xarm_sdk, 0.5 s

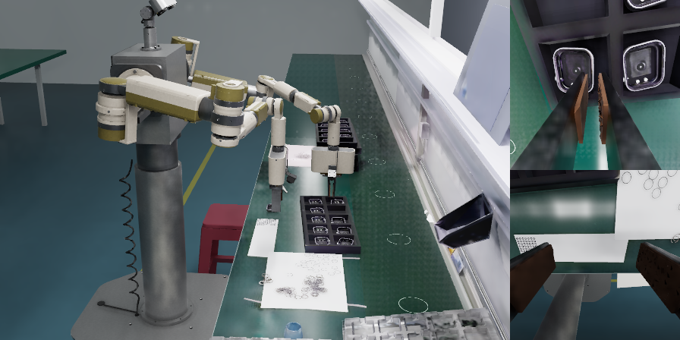R 413 -160 150, 0 0 -100, 0 -100 0, 79. L 589 173 52, 1 -1 -100, -100 5 -1, 9. Camera 516 -1839 869, -10 93 -34, 99 10 0
right.set_servo_cartesian([412.6, -160.2, 150.2, 179.7, 0.2, -0.2])
right.set_gripper_position(801)
left.set_servo_cartesian([588.5, 172.7, 51.5, -179.6, -0.6, -92.9])
left.set_gripper_position(89)

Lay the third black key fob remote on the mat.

right.set_gripper_position(849)
left.set_servo_cartesian([589.2, 166.9, 40.8, -179.6, -0.6, -92.5])
